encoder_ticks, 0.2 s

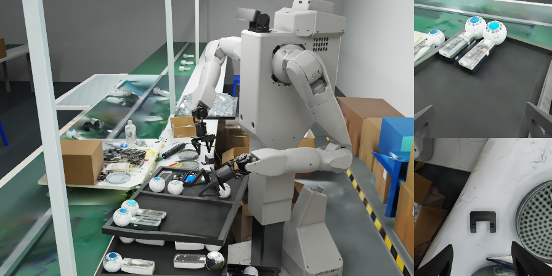R joints -18 -88 71 127 5 -24 43, 220 -330 66, -7 16 -98, 98 21 -4, 59. L joints -30 4 2 -125 4 26 1, 455 241 163, 93 -2 -36, -3 -100 -1, 89. Camera 936 1632 907, -33 -88 -34, -94 35 0
1844,1048,2852,3498,2104,1771,2535,59,1707,2095,2076,626,2089,2348,2060,89

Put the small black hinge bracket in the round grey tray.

1846,1051,2853,3496,2107,1772,2532,59,1707,2095,2076,626,2089,2348,2060,89
